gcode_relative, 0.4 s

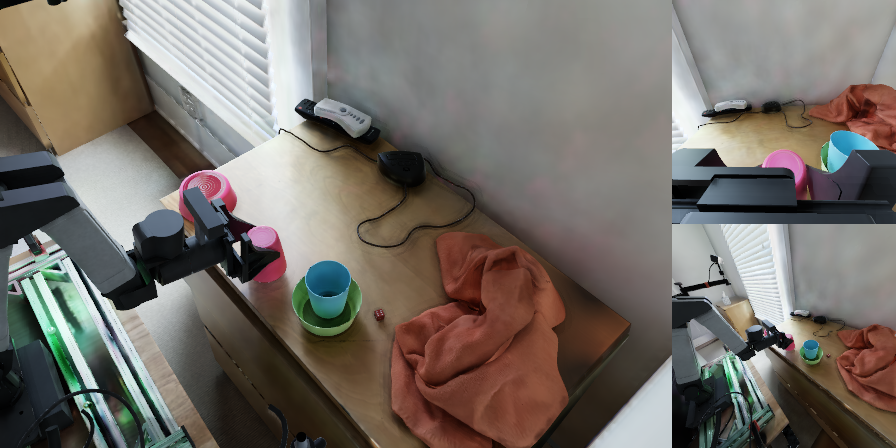R 463 13 81, 99 3 -13, 3 -100 0, 59. Camera 236 -585 881, 34 55 -76, 85 -53 0

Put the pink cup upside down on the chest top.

G91 G1 X-0.5 Y0.8 Z-0.8 A-0.1 B0.0 C0.1 S24.1
